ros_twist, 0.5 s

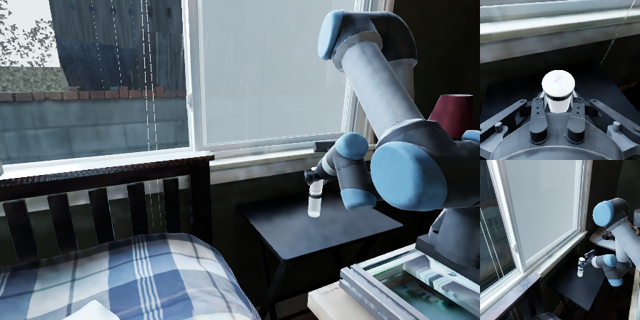R 487 -9 2, 73 -24 -64, -31 -95 0, 40. Camera -247 606 365, 88 -38 -30, -40 -92 0

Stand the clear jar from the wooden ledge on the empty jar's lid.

twist: {linear: {x: 0.001, y: 0.000, z: -0.006}, angular: {x: 0.00, y: 0.00, z: 0.00}}
gripper: {position: 0.000}
